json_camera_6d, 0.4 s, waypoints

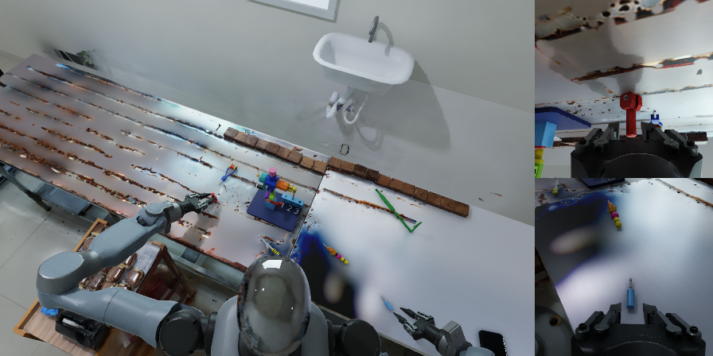R 456 465 1127, -37 -11 92, 85 -43 29, 29. L -235 80 1373, 59 -24 77, -73 -58 38, 30. Camera 1229, 2 -56 -83
{"right": {"position": [0.456, 0.465, 1.127], "rotation": [-0.365, -0.895, -0.257, 0.852, -0.433, 0.294], "gripper": 0.029}, "left": {"position": [-0.235, 0.080, 1.373], "rotation": [-0.357, 0.782, 0.512, -0.725, -0.577, 0.376], "gripper": 0.030}}

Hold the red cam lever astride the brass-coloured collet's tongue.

{"right": {"position": [0.456, 0.465, 1.127], "rotation": [-0.364, -0.895, -0.259, 0.853, -0.432, 0.294], "gripper": 0.029}, "left": {"position": [-0.229, 0.077, 1.381], "rotation": [-0.356, 0.783, 0.510, -0.728, -0.575, 0.374], "gripper": 0.030}}
